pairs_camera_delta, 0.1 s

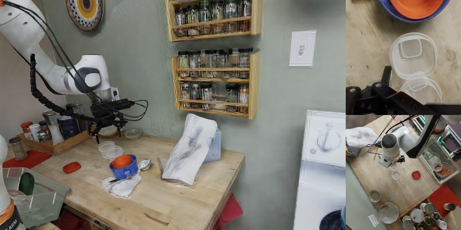R -266 105 914, 8 94 32, -85 23 -47, 87. Camera 496, -9 -94 -33

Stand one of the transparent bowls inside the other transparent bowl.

position x=+9 y=+4 z=+6 rotation rx=-0.4 ry=-6.9 rz=-2.9 grip=+1
